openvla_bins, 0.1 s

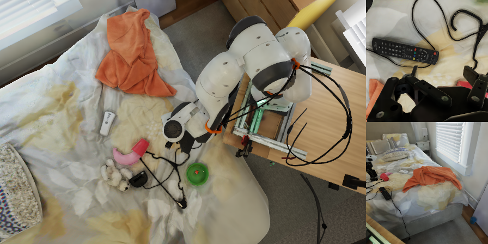R -43 67 1257, -2 12 99, -44 89 -11, 89. Camera 1373, 0 -12 -99

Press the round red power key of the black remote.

128 128 128 128 128 128 254
